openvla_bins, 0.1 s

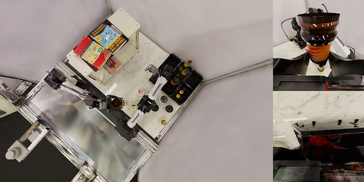R 206 -105 1011, -14 -12 98, 66 -75 0, 66. L -111 88 786, 99 -3 -17, 1 99 -11, 64. Camera 1024, -1 -13 -99

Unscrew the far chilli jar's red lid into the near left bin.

128 127 127 128 129 128 240 128 128 128 128 128 128 137
